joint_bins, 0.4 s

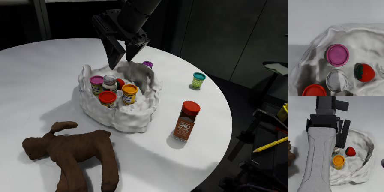R joints 19 127 118 -47 8 11, 504 159 157, 55 5 -83, 11 -99 1, 69. Camera 213 468 348, 45 -69 -57, -78 -62 13

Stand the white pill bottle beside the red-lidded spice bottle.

126 152 143 138 126 126 238
